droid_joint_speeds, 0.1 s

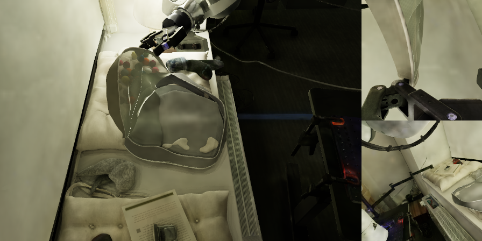R joints -28 42 3 -85 86 100 -101, 760 -81 265, 50 86 -12, -73 49 47, 88. Camera 582 513 744, 8 -62 -78, -99 -13 0

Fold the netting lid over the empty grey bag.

[0.14, -0.44, -0.08, -0.58, -0.12, 0.28, -0.69, 0.00]
